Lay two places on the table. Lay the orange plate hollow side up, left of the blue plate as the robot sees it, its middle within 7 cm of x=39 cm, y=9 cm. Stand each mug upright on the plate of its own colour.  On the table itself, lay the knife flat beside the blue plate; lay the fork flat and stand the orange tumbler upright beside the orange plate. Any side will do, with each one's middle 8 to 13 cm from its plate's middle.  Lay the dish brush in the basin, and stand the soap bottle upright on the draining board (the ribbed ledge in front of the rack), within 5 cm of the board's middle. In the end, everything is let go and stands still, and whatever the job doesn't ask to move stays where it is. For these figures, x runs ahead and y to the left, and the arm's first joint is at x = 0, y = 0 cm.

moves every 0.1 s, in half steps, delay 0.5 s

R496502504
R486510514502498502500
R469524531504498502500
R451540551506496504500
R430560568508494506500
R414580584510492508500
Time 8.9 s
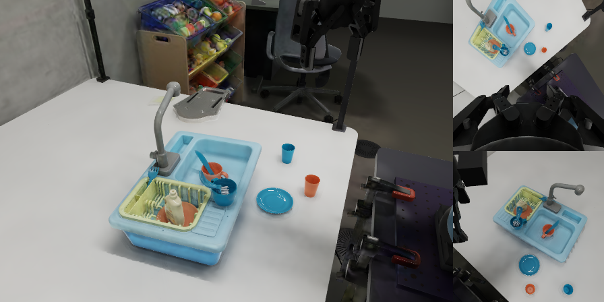C536 R545554380503600497591499542085

R400600594514490510500
R390616602516488512500
R384632603518486512500
R384646601518486514500
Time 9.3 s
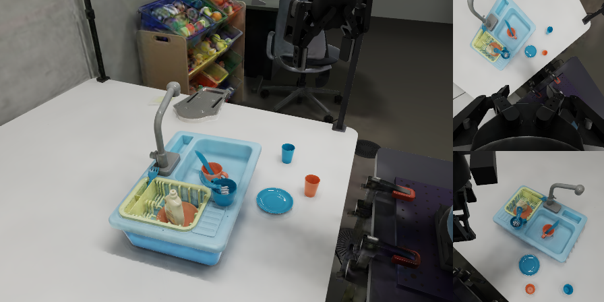C536 R542555384501600499590499543085

R386656597518486514500
R390662590518486514500
R398666580520486514500
R408664568520486514500
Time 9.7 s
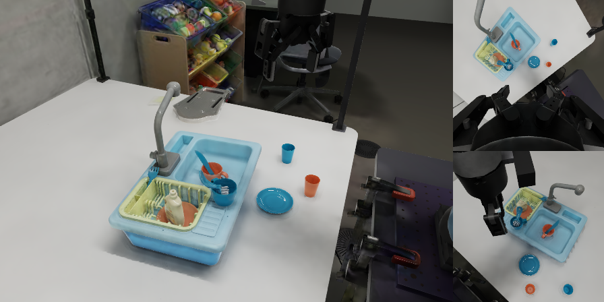C536 R530566395497600504589501546085

R421660554520486512500
R433652542518486512500
R443642531516488510500
R456626519514488510500
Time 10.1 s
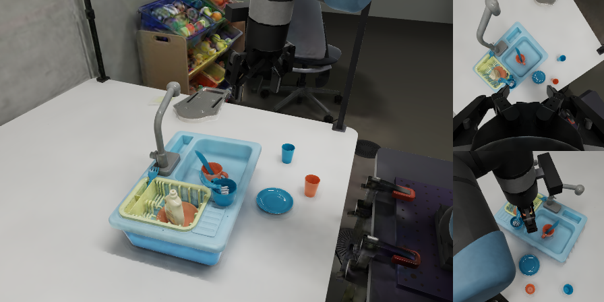C536 R516583409490599512586503550085

R466610511512490508500
R476588503510492506500
R484566500508494504500
R490544496504496502500
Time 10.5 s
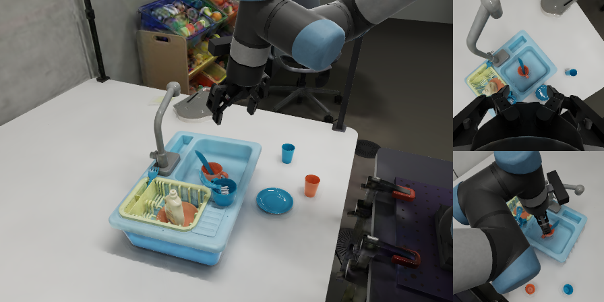C536 R505602417483597520583503555085

R496528492
R498518492
R500512490
R500510490
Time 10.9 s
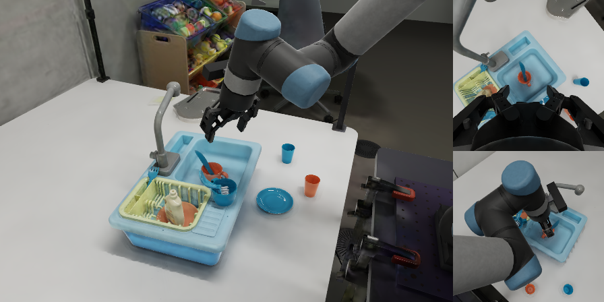C536 R501614420478594524581504558085

R500508490
R500508490
R500506492
R500502496
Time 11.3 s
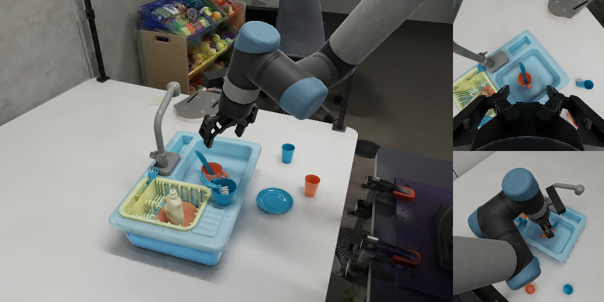C536 R500618421477594526581504559085

hold
hold
hold
hold
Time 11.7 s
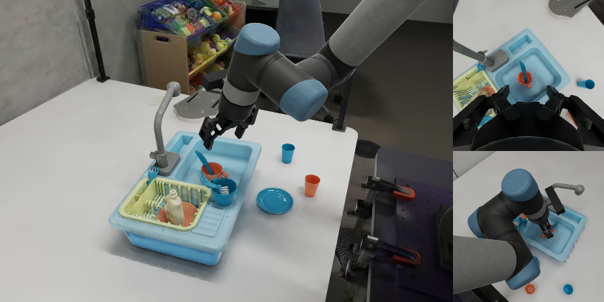C536 R500619420477594526581504559085

R494508506510494508460
R486516512520488514460
R484520512524486519460
R480526516529482523490
R478528515533478525460
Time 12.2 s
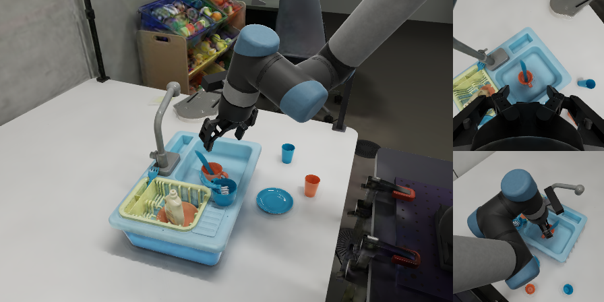C536 R500619419477594525580503560085

R480526514529480523473
R480528516533478525487
R480530518533478527489
R484528520531482525500
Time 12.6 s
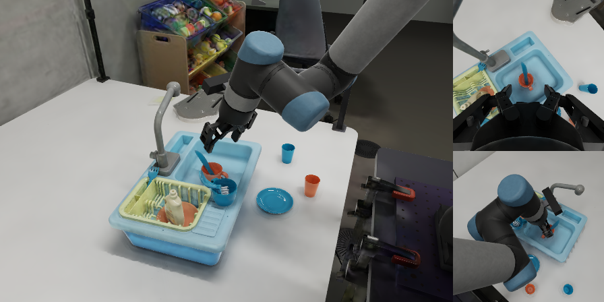C536 R498621420472591530578503563068

R483528524524488519500
R485530526516494510500
R483532528508498506500
R483534532
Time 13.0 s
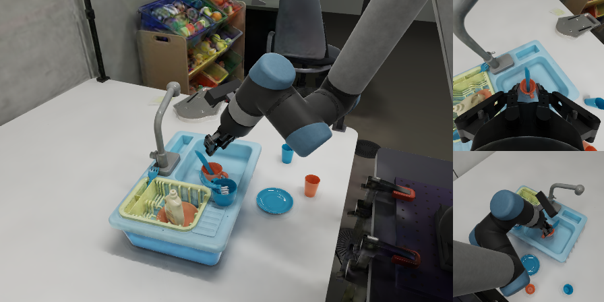C536 R495624421460583538571502570036

R485528528
R485528530
R485530530
R483532532
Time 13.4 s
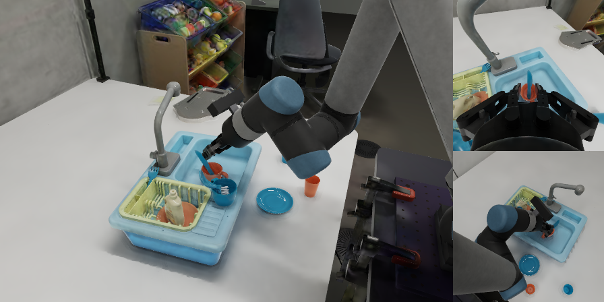C536 R492628422450575543566500575034

R481534534
R485528530
R489522526
R493516522
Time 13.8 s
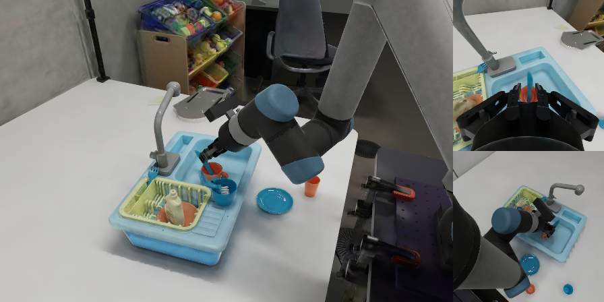C536 R490631424450575544566500576034

R496510518
R498508516
R500504516500502500466
R500504514500502500466
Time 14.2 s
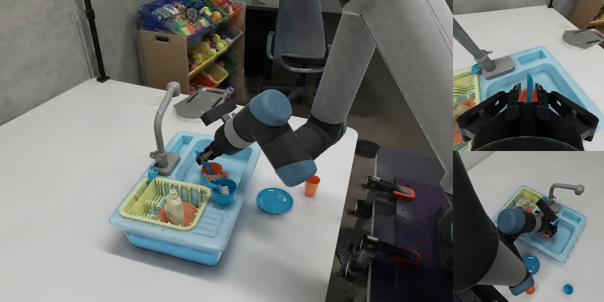C536 R488635427450575544566500576034

R502502512500502500466
R504502512
R504500510500502500477
R504500510500502500490
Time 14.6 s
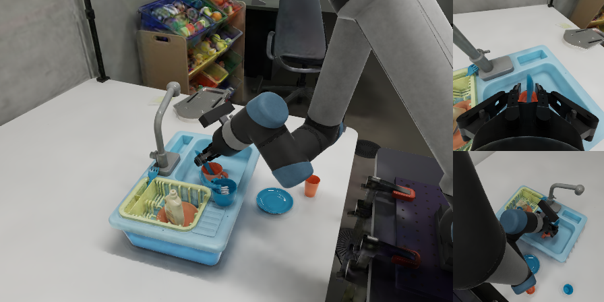C536 R486637428450575544566500576034

R504500510
R504500510
R504488508
R502476504
